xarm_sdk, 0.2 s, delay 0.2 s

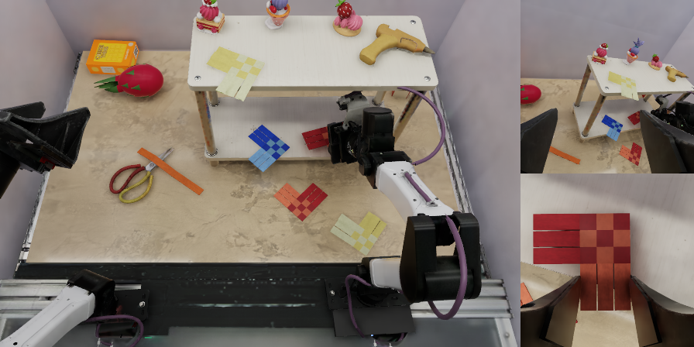R 347 -276 110, 75 19 -64, 25 -97 0, 52. L 176 222 521, 93 -36 9, -37 -86 34, 86. Camera -159 -32 956, 46 -4 -89, -6 -100 1
right.set_servo_cartesian([347.4, -276.1, 109.8, -179.7, -50.3, 14.0])
right.set_gripper_position(519)
left.set_servo_cartesian([176.0, 222.4, 521.5, 74.4, -69.4, 83.2])
left.set_gripper_position(850)

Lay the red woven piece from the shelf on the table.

right.set_servo_cartesian([338.0, -278.4, 111.3, -179.9, -51.0, 11.4])
right.set_gripper_position(412)
left.set_servo_cartesian([176.0, 222.4, 521.5, 74.3, -69.4, 83.3])
